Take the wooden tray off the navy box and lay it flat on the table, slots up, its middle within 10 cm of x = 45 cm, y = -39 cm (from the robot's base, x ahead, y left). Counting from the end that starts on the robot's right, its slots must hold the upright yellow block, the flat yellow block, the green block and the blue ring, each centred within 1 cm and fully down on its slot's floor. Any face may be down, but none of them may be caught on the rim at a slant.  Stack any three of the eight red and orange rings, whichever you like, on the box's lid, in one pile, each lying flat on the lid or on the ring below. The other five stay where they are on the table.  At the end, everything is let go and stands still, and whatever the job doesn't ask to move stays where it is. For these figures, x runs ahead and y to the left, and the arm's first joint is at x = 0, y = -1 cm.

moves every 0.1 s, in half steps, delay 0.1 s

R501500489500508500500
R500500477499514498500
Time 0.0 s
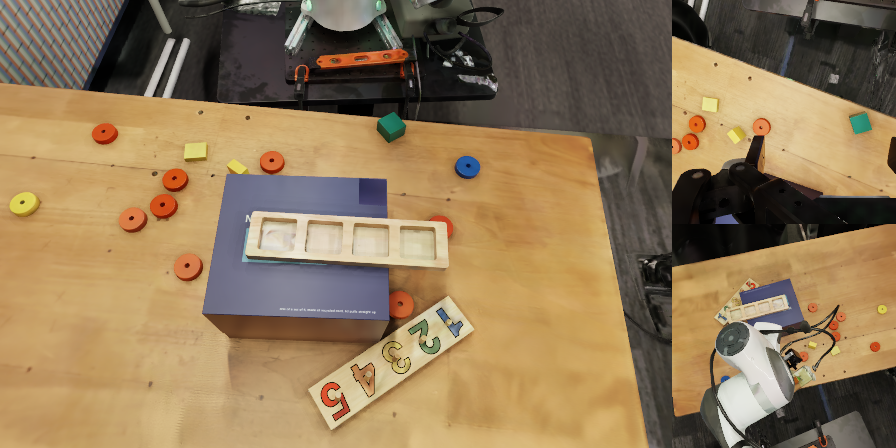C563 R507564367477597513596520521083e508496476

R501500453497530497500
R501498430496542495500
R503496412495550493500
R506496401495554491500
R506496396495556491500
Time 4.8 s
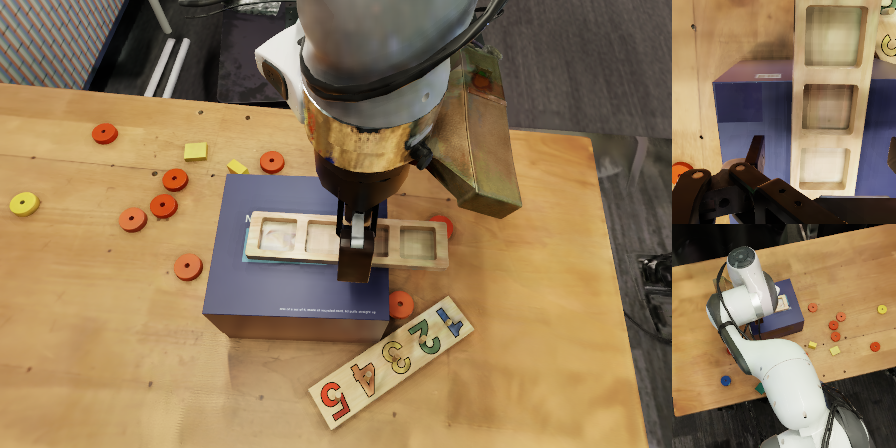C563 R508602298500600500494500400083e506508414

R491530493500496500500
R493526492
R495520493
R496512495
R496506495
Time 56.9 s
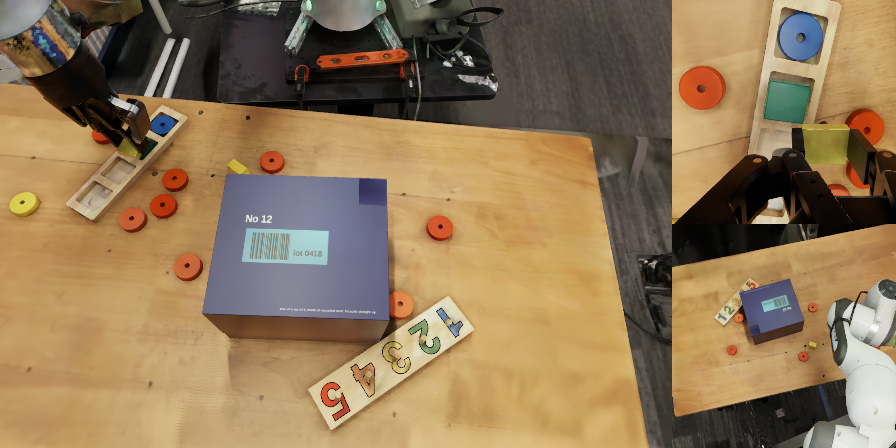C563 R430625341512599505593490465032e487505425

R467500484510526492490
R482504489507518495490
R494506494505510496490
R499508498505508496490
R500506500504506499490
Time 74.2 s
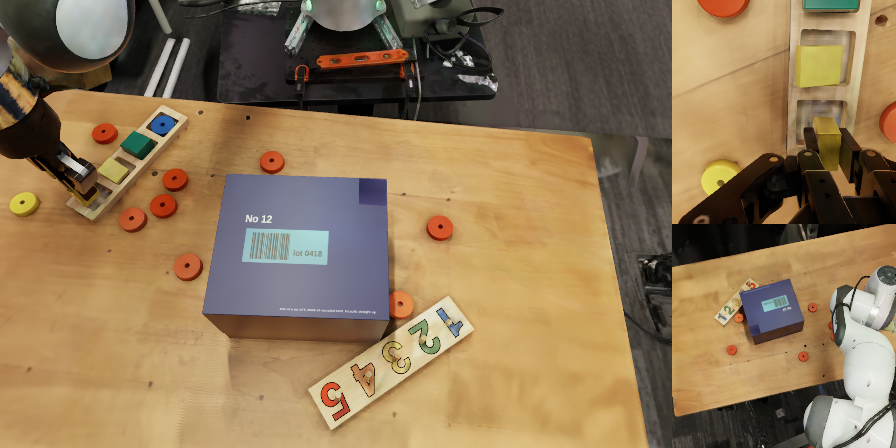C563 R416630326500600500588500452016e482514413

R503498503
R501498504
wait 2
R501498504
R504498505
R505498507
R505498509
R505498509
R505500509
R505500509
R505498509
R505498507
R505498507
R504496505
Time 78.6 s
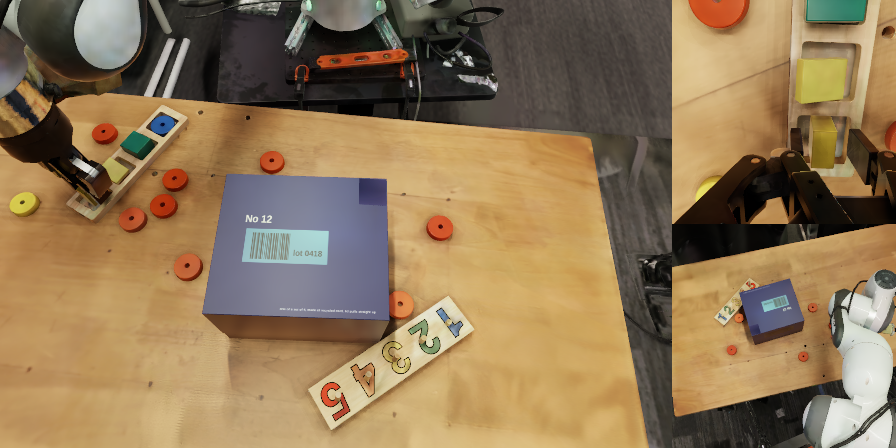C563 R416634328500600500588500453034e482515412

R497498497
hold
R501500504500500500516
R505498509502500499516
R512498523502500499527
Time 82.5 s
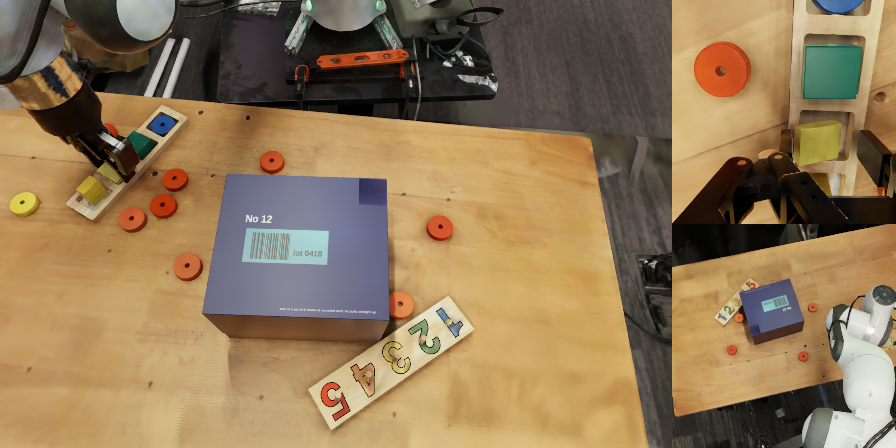C563 R422635337499600500588501453047e485509419

hold
hold
R503498503
R503498503
hold
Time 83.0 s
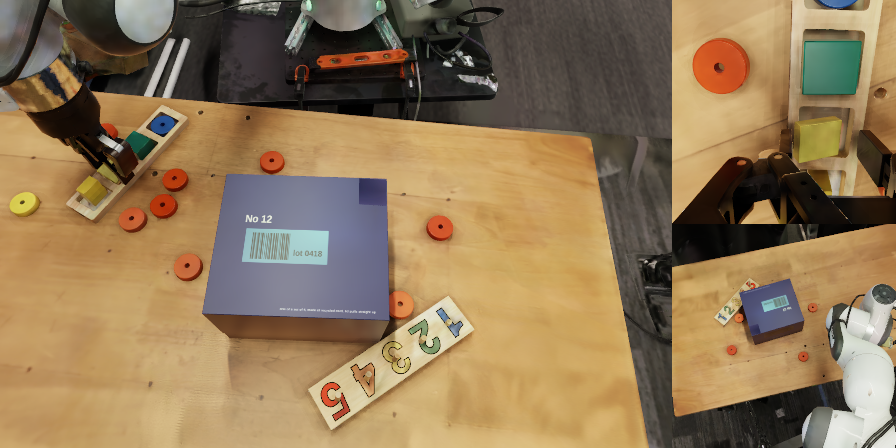C563 R422635337499600500588501452047e485509418

hold
R501498502500500500492
R501500502500500500492
R500500500500500500494
hold
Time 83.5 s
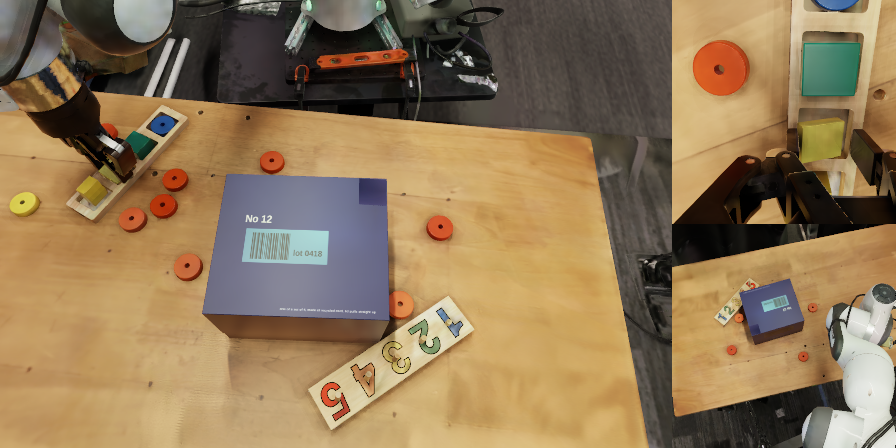C563 R422635337500600501588501452039e485509418

hold
hold
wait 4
R500500500498500501493
R500500500500500500493
R500500500500500500495
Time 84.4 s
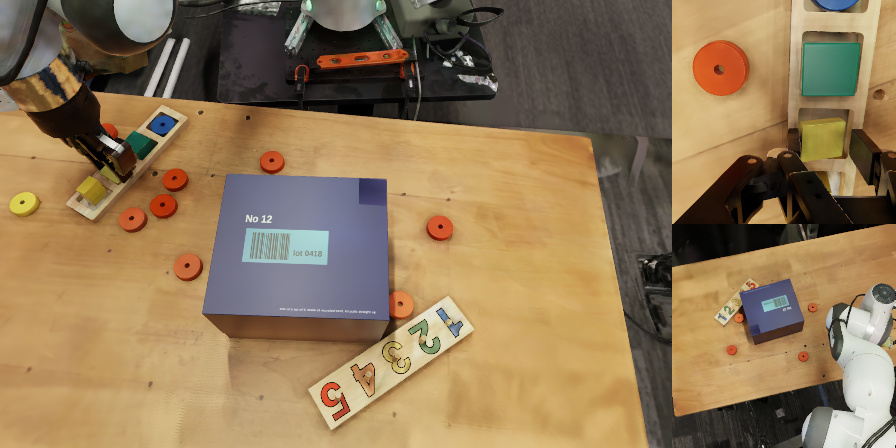C563 R422635337500600501588501452034e485509418

hold
hold
hold
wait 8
R500494500500500500513
R500488500500500500513
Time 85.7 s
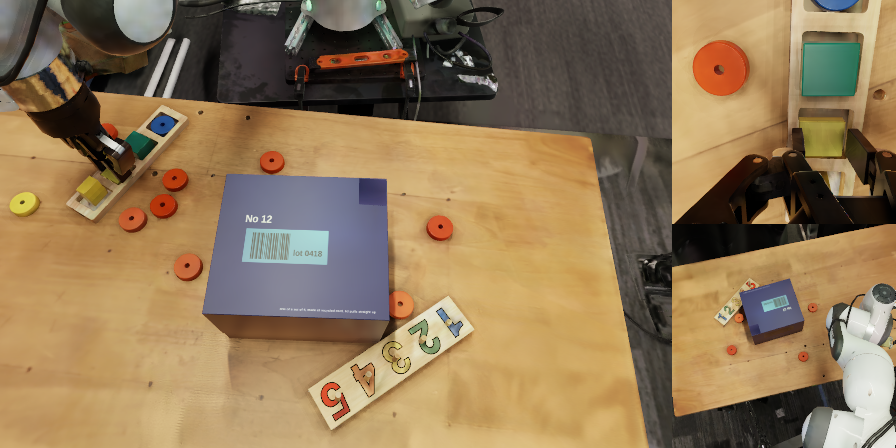C563 R422635337500600501588501452035e485509418

R500478500500500500511
R501470502
R519464493499502498511
R536458483499504498511
R556466472500506500522
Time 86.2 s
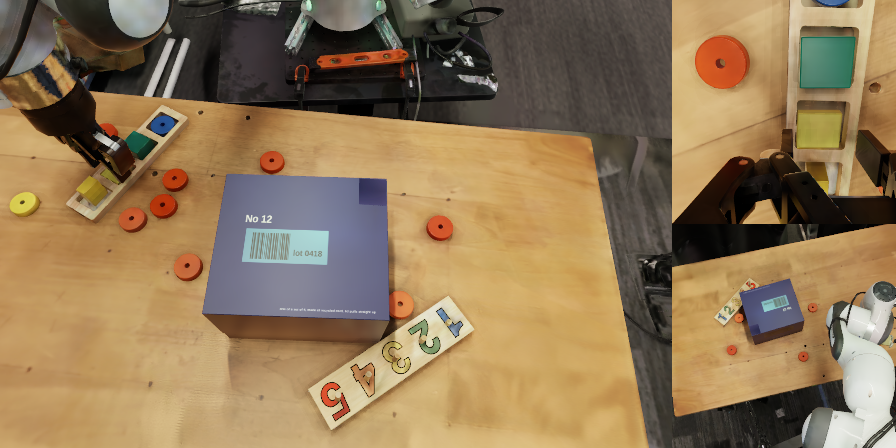C563 R423632336500600501587500451052e486509419

R570474465500508500515
R575488461500508500524
R575496461499510498518
R553498475499508498510
R546504480499506498500
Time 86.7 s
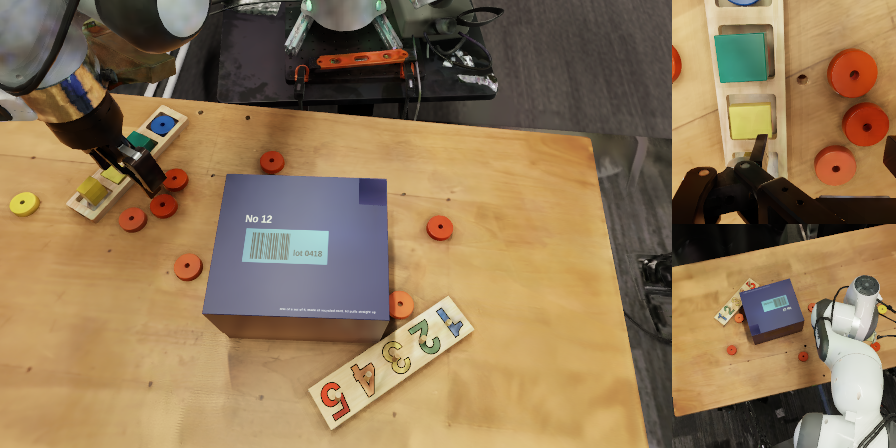C563 R434629329500600501585501447079e490508418

R538510482500506500500
R538514481500506500500
R531516485
R521522488
R510526492
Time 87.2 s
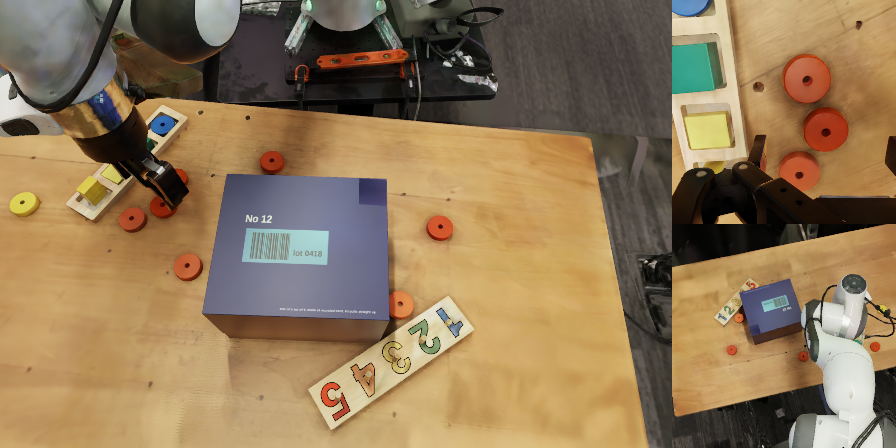C563 R441631325500600501583501444080e491508417

R504528492
R503528490
R503528490
R504526488
R506526487
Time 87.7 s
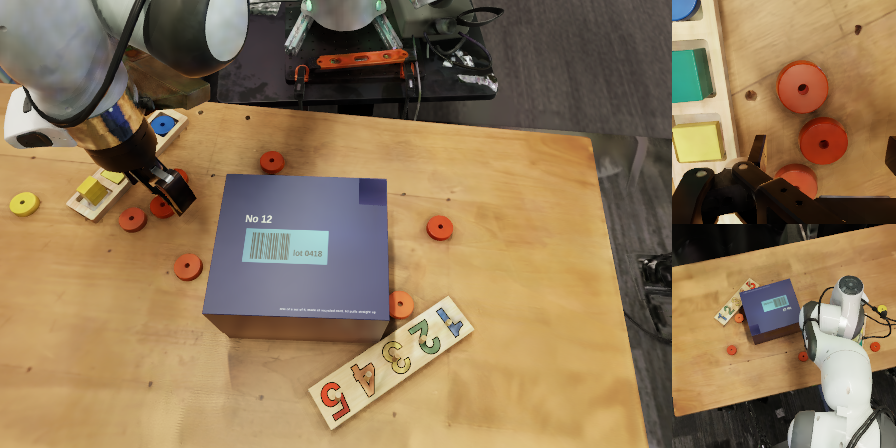C563 R442635325500600503583501444080e491510415

R505520490
R505514490
R503510490
R503506490
R503506490
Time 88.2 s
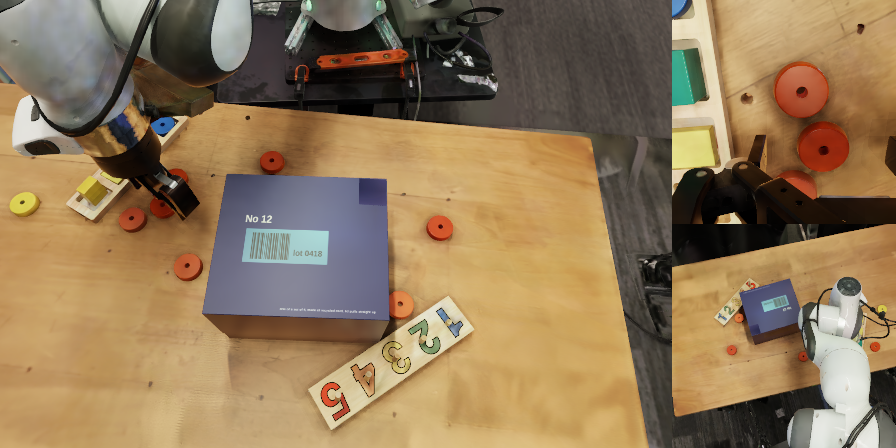C563 R442636325499600502583502444080e491510414

R504506492
R503506497
R503504501
hold
hold
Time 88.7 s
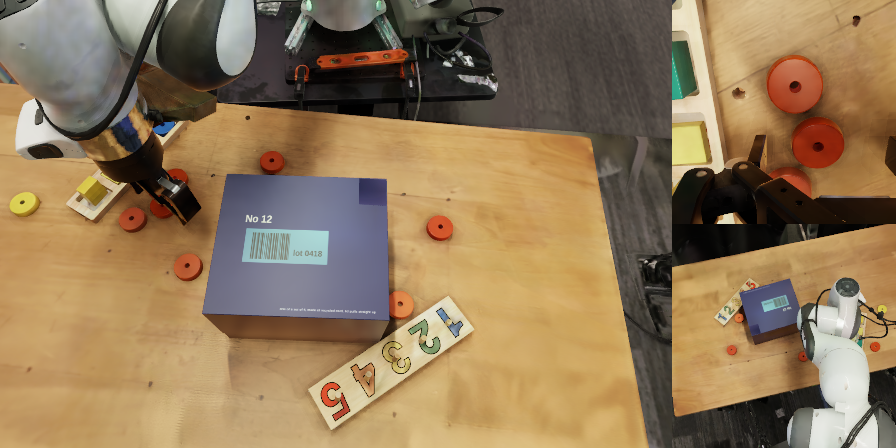C563 R442637324499600501583501444080e491511414

hold
hold
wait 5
R494496502
R490496501
R490496501
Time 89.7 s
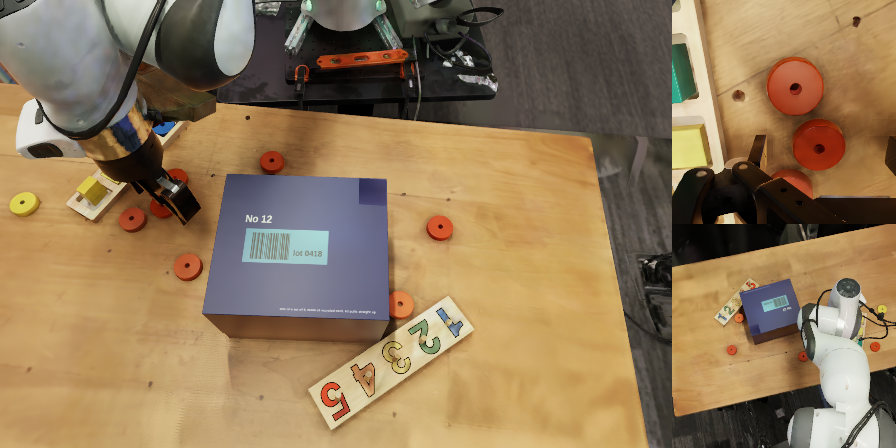C563 R442638324500600501582501443080e491511414

R491496499
R495496498
R497496497
R497496497500498500460
R497496497500498500460
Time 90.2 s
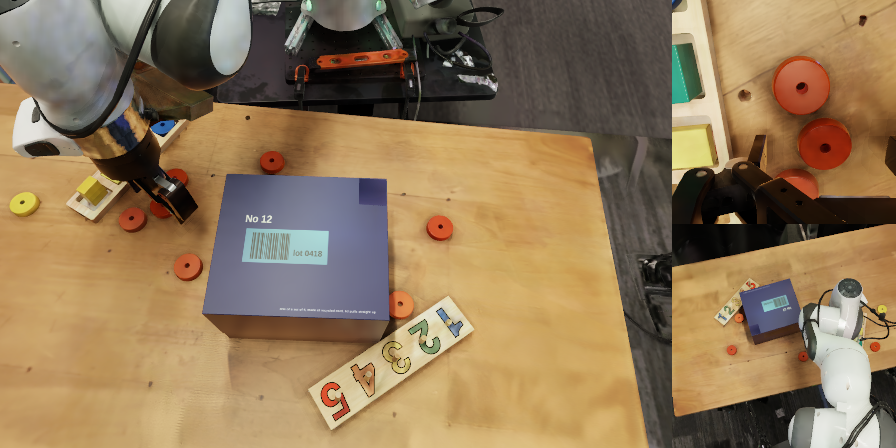C563 R442638324500600501582501443077e490511414

R497498497500498500460
R497498497500500500460
R497498497500500500460
R497498499500500500460
R497500499500500500460
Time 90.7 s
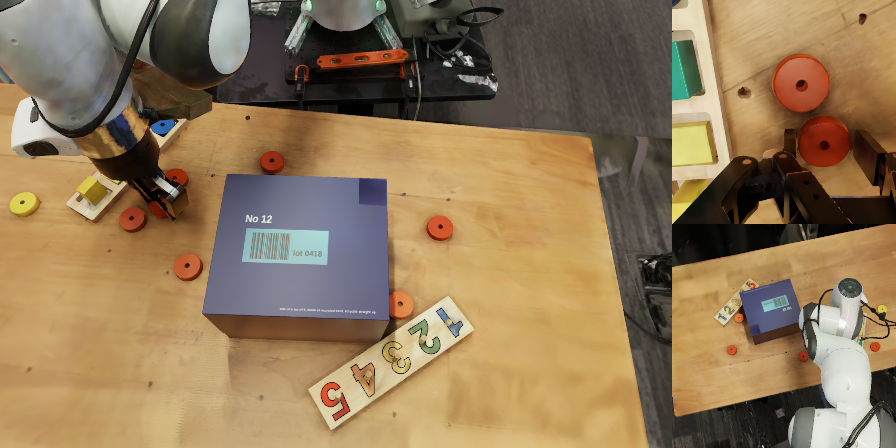C563 R441637324500600500583500444039e490511414

R498500501500500500463
R498502501500500500464
R500502500500500500463
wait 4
R500490500
R500480500
R502444499
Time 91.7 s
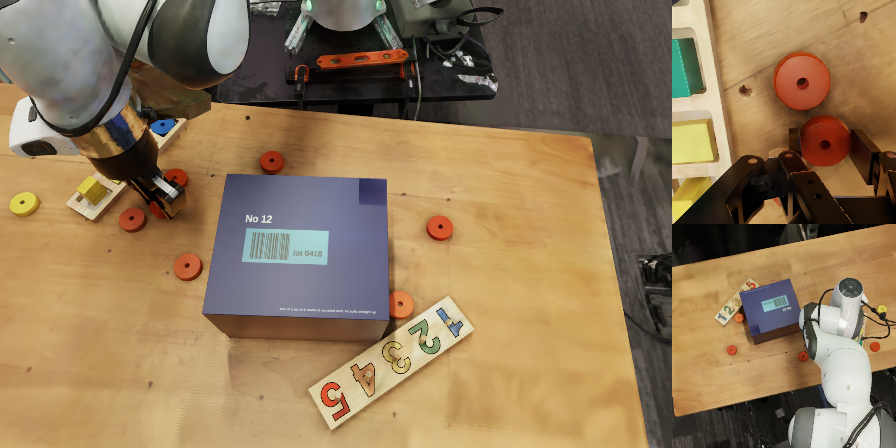C563 R441637324500600500583500444036e491510415

R504412501
R517380500
R526360502
R540364501
R550378498505502502490
